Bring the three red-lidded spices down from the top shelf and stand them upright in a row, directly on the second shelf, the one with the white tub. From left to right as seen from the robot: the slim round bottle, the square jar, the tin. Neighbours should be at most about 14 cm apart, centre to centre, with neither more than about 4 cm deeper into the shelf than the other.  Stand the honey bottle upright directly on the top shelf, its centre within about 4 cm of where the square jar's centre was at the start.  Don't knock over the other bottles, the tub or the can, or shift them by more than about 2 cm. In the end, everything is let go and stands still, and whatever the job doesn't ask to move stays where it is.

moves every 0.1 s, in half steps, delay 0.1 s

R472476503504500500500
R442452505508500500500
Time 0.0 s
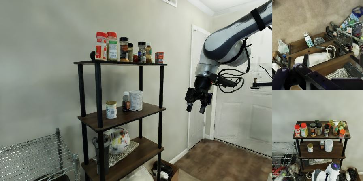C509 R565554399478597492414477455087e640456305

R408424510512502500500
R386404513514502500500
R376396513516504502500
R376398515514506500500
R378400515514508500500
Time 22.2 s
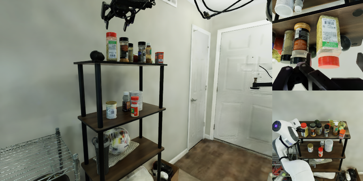C509 R473458420470569566409501459080e596459334

hold
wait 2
R484514516504508504500
R473528533510514506500
R465538547512518506500
R457546555512520506500
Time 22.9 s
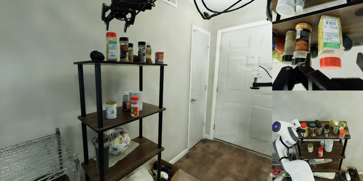C509 R473461422473567569407501463080e595459335

R457544555510514506500
R459536553508510506500
R465524549504506506500
R471516547504506506500
R473508543504504506500
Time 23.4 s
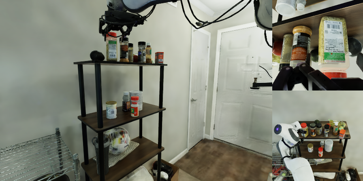C509 R469470430476565572405502468080e591462338

R473506541504504504500
R473506537504504504500
R473506537504504504500
R475504535504502504500
R475504533502502506500
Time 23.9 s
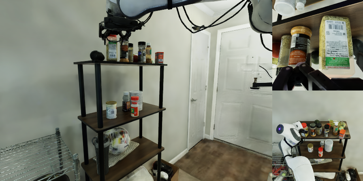C509 R467473434477565573405502468080e589463340

R479498527502502506500
R481496522502502504500
R482492516
R482492514
R484492514502502504460
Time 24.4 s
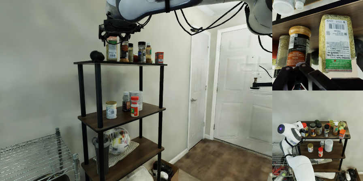C509 R466474436477564573405501468080e587464342

R484494514502502504460
R486494512502502504460
R488496508502502502460
R494498506502502502460
R496498500500502502460
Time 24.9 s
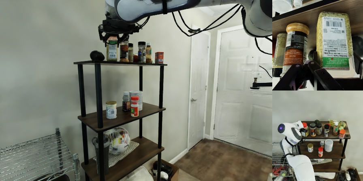C509 R465473439476563574405501469059e586465343

R500498496500500502460
R502498496
R502498496
R502498496
R502498496
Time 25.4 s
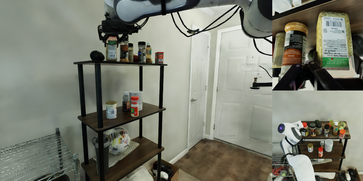C509 R464473439476563574405500469059e585466343

R504490494
R504484494
R506468494
R510454494
R510458496
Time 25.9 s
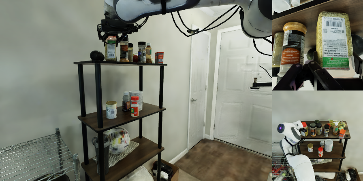C509 R464472438475563574405499469059e585466343

R508470496
R506484498
R504492498
R504494498500498494490
R504494498500498494490
